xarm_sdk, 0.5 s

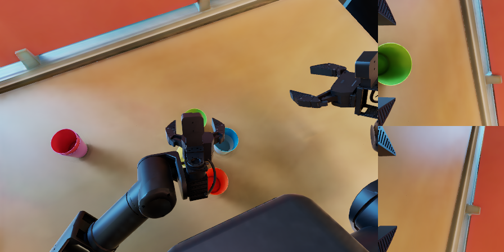R 375 -442 139, 75 32 -58, 40 -92 1, 108. L 394 -99 105, 72 -25 -65, -34 -94 -1, 108. Camera 151 22 766, 33 -14 -93, -40 -92 0
right.set_servo_cartesian([375.5, -442.3, 139.1, 178.7, -54.7, 24.8])
right.set_gripper_position(850)
left.set_servo_cartesian([393.7, -99.5, 105.1, -179.4, -49.8, -20.1])
left.set_gripper_position(850)

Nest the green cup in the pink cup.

left.set_servo_cartesian([409.4, -109.6, 80.8, -179.9, -49.8, -20.2])
left.set_gripper_position(534)
